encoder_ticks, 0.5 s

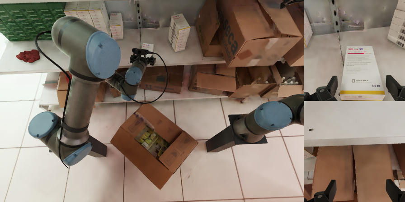R joints -74 -54 -111 -78 84 14, 372 -538 423, 49 1 -87, 0 -100 -1, 88. L joints -129 -131 -125 42 113 -15, 476 55 45, 84 -18 -50, -21 -98 0, 87. Camera -210 27 853, 42 0 -91, -4 -100 -1
1207,1436,787,1161,3003,2208,88,582,552,627,2525,3335,1879,87

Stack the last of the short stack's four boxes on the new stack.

1207,1436,787,1161,3003,2208,88,585,570,625,2509,3334,1880,67
